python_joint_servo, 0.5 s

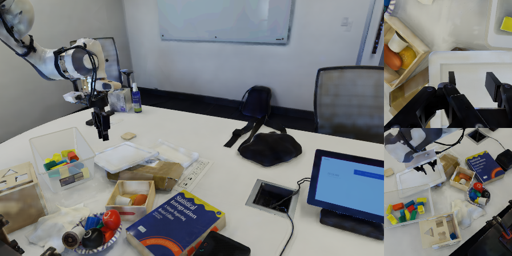R joints 27 49 -14 -86 6 121 38, 629 162 189, -19 -15 -97, 41 89 -22, 44. Camera 38 -536 631, 79 43 -44, 46 -89 -3
arm.servo_j([0.480, 0.862, -0.249, -1.500, 0.102, 2.107, 0.658])
arm.gripper.move(0.044)

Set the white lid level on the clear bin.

arm.servo_j([0.460, 0.884, -0.331, -1.497, 0.010, 2.194, 0.634])
